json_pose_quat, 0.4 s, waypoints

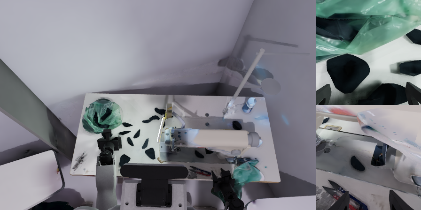R 277 -311 129, 85 23 -47, 26 -97 -1, 47. L 476 283 33, 74 8 -66, 9 -100 -2, 89. Camera 26 -19 1409, 44 2 -90, 3 -100 -1
{"right": {"position": [0.277, -0.311, 0.129], "rotation": [0.071, -0.849, -0.111, -0.512], "gripper": 0.047}, "left": {"position": [0.476, 0.283, 0.033], "rotation": [0.026, -0.912, -0.039, -0.409], "gripper": 0.089}}

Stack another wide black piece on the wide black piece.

{"left": {"position": [0.483, 0.309, 0.032], "rotation": [0.048, -0.911, -0.059, -0.405], "gripper": 0.090}}
